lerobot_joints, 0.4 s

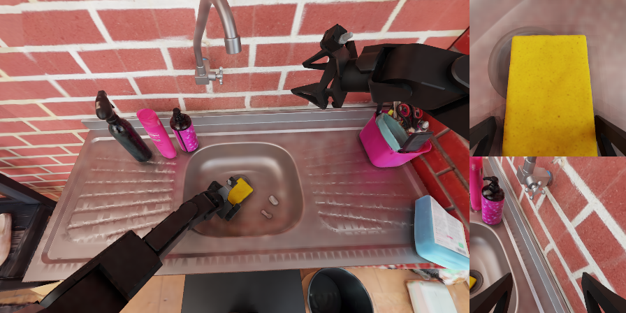R joints -48 48 53 -107 -42 19 34, 582 -114 329, 57 68 -47, 82 -40 41, 63. L joints 7 -15 -41 66 11 -12 -23, 457 57 -103, 44 -45 -78, -73 -69 -1, 89. Torso joints 0. Base. Camera 222 27 598, 51 2 -86, 1 -100 -1
{"right_j1.pos": -47.5, "right_j2.pos": 48.4, "right_j3.pos": 52.9, "right_j4.pos": -107.5, "right_j5.pos": -42.5, "right_j6.pos": 18.9, "right_j7.pos": 33.7, "right_grip.pos": 63, "left_j1.pos": 6.7, "left_j2.pos": -15.2, "left_j3.pos": -41.2, "left_j4.pos": 66.4, "left_j5.pos": 10.7, "left_j6.pos": -12.2, "left_j7.pos": -22.6, "left_grip.pos": 89, "t1.pos": 0.0, "forward.pos": 0.0, "left.pos": 0.0, "turn_left.pos": 0.0}

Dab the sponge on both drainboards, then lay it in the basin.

{"right_j1.pos": -47.5, "right_j2.pos": 48.4, "right_j3.pos": 52.9, "right_j4.pos": -107.5, "right_j5.pos": -42.5, "right_j6.pos": 18.9, "right_j7.pos": 33.7, "right_grip.pos": 64, "left_j1.pos": 6.8, "left_j2.pos": -14.0, "left_j3.pos": -41.7, "left_j4.pos": 66.9, "left_j5.pos": 10.6, "left_j6.pos": -12.3, "left_j7.pos": -22.6, "left_grip.pos": 90, "t1.pos": 0.0, "forward.pos": 0.0, "left.pos": 0.0, "turn_left.pos": 0.0}
